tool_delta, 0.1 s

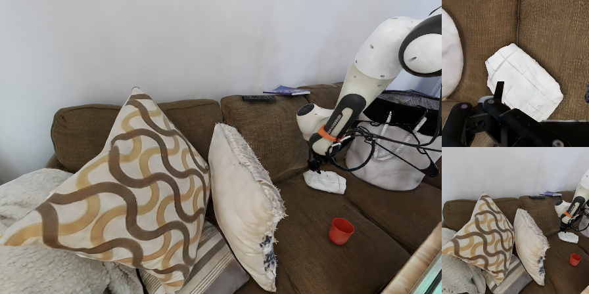R 528 592 749, 55 83 5, -75 53 -40, 88. Camera 791, 3 56 83, 100 -6 0

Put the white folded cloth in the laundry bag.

R469490516512487499501
